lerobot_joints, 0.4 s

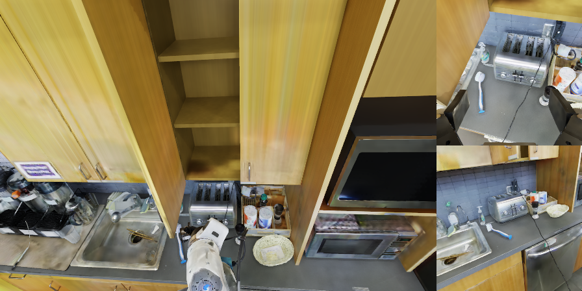R joints 19 -49 4 -137 -9 142 15, 430 175 583, 80 19 -57, 22 -98 -2, 87. Camera -2 37 1286, 79 9 -61, 6 -100 -7
{"j1.pos": 19.4, "j2.pos": -49.3, "j3.pos": 4.5, "j4.pos": -137.2, "j5.pos": -9.3, "j6.pos": 142.5, "j7.pos": 15.4, "grip.pos": 99}

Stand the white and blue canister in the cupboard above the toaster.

{"j1.pos": 22.4, "j2.pos": -46.9, "j3.pos": -3.6, "j4.pos": -143.8, "j5.pos": -9.1, "j6.pos": 151.7, "j7.pos": 6.8, "grip.pos": 100}
